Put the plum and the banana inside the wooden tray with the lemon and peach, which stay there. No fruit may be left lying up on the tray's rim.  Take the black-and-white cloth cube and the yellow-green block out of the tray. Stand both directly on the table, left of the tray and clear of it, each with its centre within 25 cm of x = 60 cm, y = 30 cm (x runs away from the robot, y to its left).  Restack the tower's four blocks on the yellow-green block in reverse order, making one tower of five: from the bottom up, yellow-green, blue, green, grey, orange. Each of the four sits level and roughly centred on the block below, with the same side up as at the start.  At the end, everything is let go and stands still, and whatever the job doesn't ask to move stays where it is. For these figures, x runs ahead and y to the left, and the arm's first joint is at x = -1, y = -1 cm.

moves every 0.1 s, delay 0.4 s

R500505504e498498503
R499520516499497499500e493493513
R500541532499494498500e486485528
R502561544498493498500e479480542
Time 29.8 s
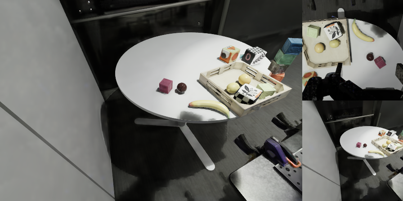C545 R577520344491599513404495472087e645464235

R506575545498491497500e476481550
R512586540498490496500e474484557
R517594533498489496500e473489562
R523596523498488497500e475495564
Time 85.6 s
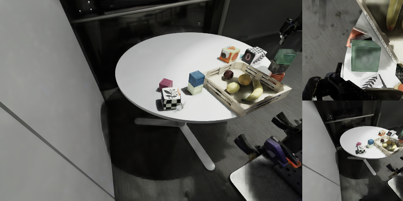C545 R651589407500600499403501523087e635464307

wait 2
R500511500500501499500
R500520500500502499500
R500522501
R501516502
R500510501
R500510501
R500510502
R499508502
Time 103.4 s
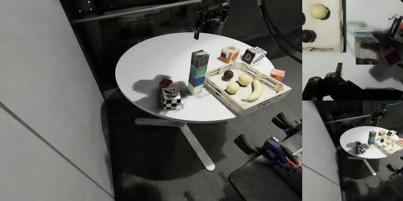C545 R548567394501600500407501463087e611463300

R538522523499511501500e505503512
R578544542499522501500e512507522
R613561549500531501500e520510530
R634567539501536501500e527511531
R643566519501537501500e533511528
R641562500501536500500e535512524
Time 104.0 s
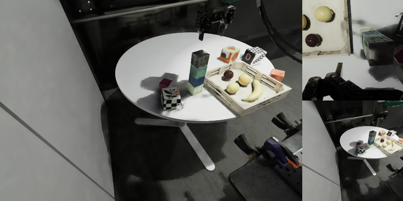C545 R559573400501600499403501475087e614464303

R622553485501532499500e534512520
R593540479501525499500e528509513
R552522484500515500500e517505506
R515507495500505500500e505502502
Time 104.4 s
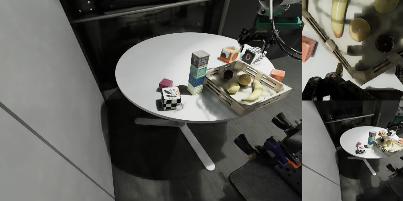C545 R619601412500600498405500530087e625469315

R496499502
R497499501
hold
hold
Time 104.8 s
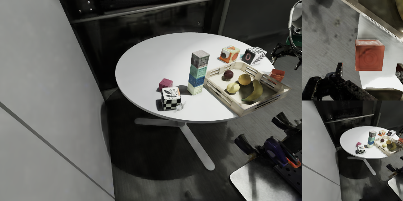C545 R653616404500600498419501559087e636472321

hold
hold
R499510500500499500500
R498519499
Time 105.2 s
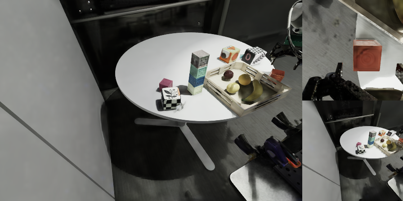C545 R653616405500600499419501559087e636473321

R498520501501499500500
R499516502
R500510502
R500511502
R500508502
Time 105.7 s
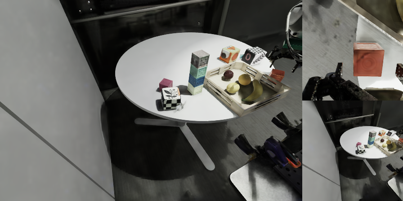C545 R652620404501600498418502558087e636474323

R500506502
R500506502
R500509502
R500510502
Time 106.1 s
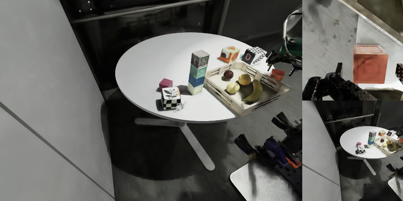C545 R652625404501600499418501557087e636477326

R500508502
R500505502
R500502502
R500501501
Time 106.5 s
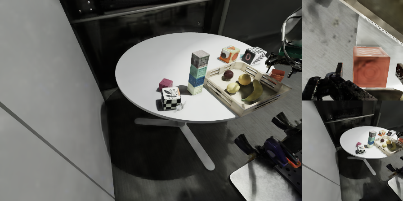C545 R652628404501600499418501557087e636478327

hold
hold
R500501501500500500460
R500502501500500500460
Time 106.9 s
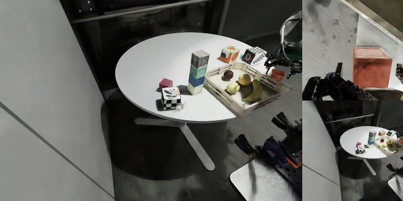C545 R652629404501600499418501557087e637479328

R500501501500500500460
R500500501500500500460
R500500500500500500460
R500500500500500500460
R500490499500500500460
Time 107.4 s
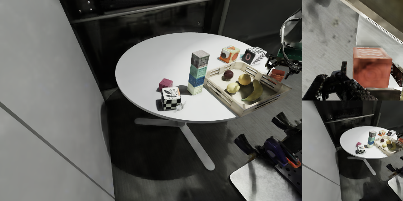C545 R652629404501600499418501558070e637479328

R500479499500500500460
R500457499499500500460
R500444498499500500460
R500463498
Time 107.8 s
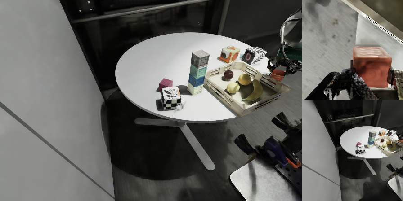C545 R652629405501600499418501558048e637478327

R500491497
R501509499
R501502502
R500495500
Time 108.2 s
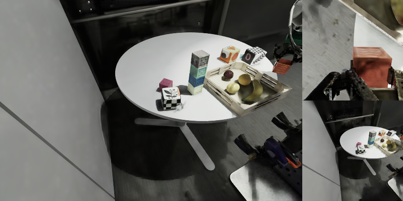C545 R652612405500600499418500557048e636472320

R500497498
hold
hold
hold
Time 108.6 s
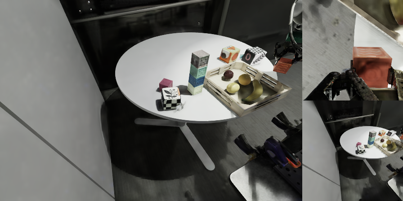C545 R652612405500600499418501558048e636471318

hold
R486495506500496500490e496499499
R446478517500485501490e484496494
R393455524500472502490e470491486
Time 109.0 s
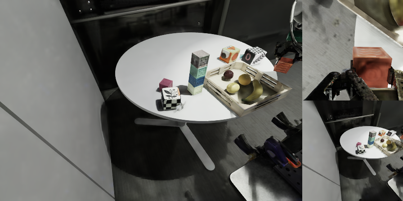C545 R652612404500600499418501558048e635470318

R351433516499463502490e462487476
R337424494499459500490e463487470
R410456490499477500490e480493483
R416457477499478499490e484494482
R405448464500468499490e484494478
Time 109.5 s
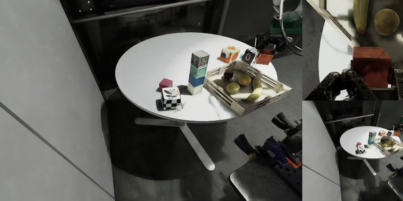C545 R620599412499600500404500529048e627468315

R410453463500480500490e485494479
R447464465500487499490e493494482
R481485488500487500490e497499495
R469485483499493500490e494500495
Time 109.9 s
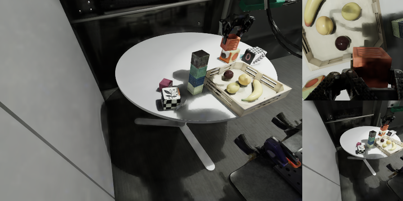C545 R572576406500600500402500482048e617465306

R492494491
R511502506
R501501501
R496499497
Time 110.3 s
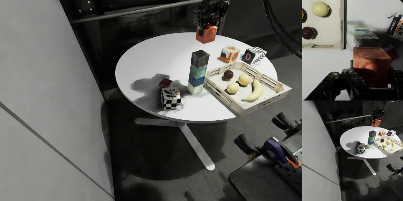C545 R546562393501600500408501461048e612463299

hold
hold
hold
hold
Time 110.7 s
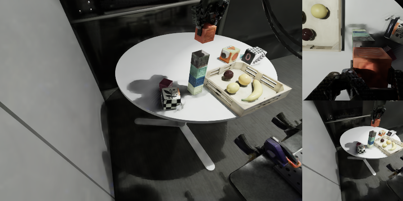C545 R546562393501600500408501461048e612463299

hold
hold
R500511499
R500520499
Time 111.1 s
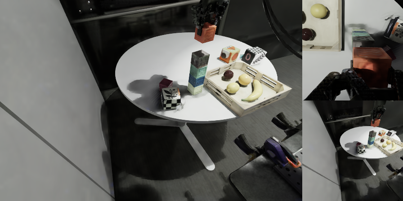C545 R546562393501600499408501461048e612463299

R499524501
R498514503
R499508502
R500509501
R500512501
R499511502
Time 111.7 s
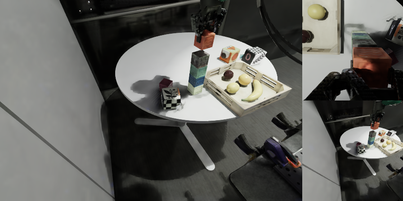C545 R546569393501600499408501461048e611464300

R499506502
R499506501
R500507501
R499509502
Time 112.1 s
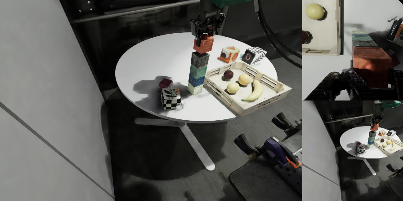C545 R546572393501600499408501461048e610464301

R499506502
R500503502
hold
hold
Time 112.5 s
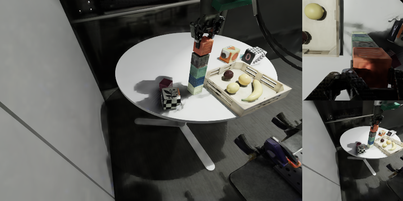C545 R546575392501600499408501461048e610464302

hold
R500500501501500500539
R500500501501500500539
R500500500500500500539
R500499500500500500531
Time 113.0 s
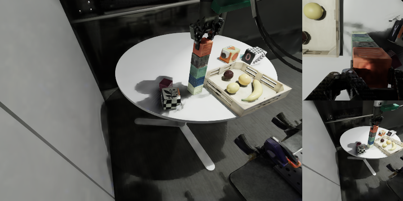C545 R546576393501600499408501461048e609465303

R500487500500500500523
R500476499500500500514
R500463499500500499506
R500458499
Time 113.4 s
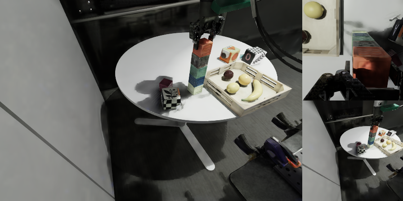C545 R546576393501600500408501461072e610464302

R504457494
R509458488
R506477491
R501495497
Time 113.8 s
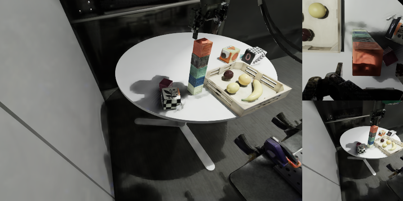C545 R546562393501600500408501461087e612462298

R498507502
R498503502
hold
hold
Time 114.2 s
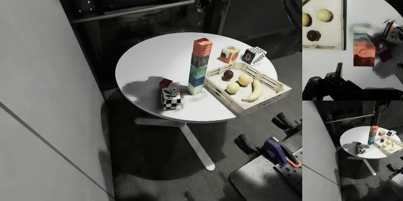C545 R548550390502600500408502461087e615460293

hold
hold
hold
hold
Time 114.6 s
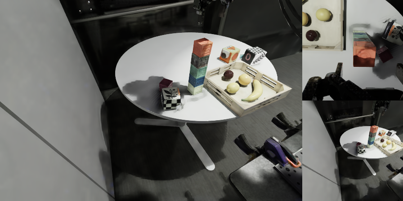C545 R548551390502600500408502461087e615460294

hold
hold
hold
hold
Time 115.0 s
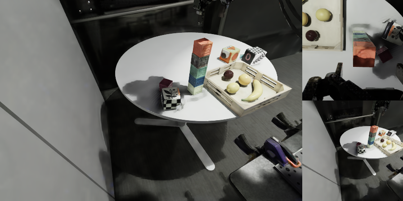C545 R548551390502600500408502461087e615460294

hold
hold
hold
hold
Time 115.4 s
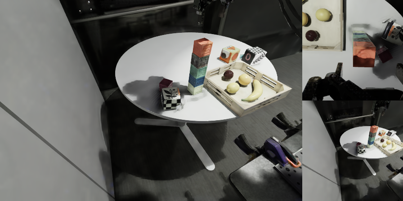C545 R548551390502600500408502461087e615460294

done
